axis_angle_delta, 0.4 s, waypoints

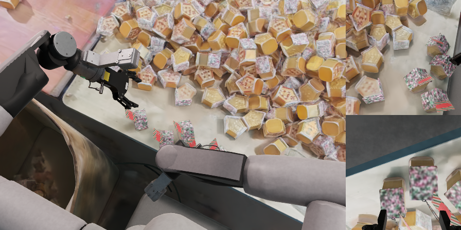R 311 80 111, 30 -13 -94, 41 91 0, 64. L 384 318 212, 21 -58 -79, -94 -34 0, 70. Camera 106 55 1101, 28 14 -95, 45 -89 0

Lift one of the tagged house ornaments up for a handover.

right position: 0.0 1.3 -0.5; rotation: -0.25 -0.48 0.84 4.5; gripper: 6.3
left position: 0.0 0.0 0.1; rotation: -0.32 -0.94 -0.07 0.1
